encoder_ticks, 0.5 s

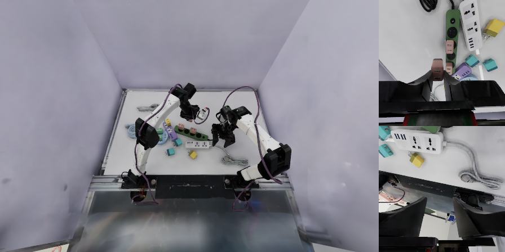R joints 23 82 74 -78 -15 24, 177 -165 170, -5 26 -96, -1 -96 -26, 63. L joints -37 126 130 -79 20 75, 363 5 171, -1 -41 -91, -91 38 -16, 26. Camera -167 11 944, 52 -1 -86, -1 -100 0
2315,2986,2891,1159,1875,2325,63,1630,3484,3529,1147,2273,2903,26

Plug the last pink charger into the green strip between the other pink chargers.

2320,2889,2819,1217,1933,2084,63,1640,3481,3419,1165,2301,2895,0
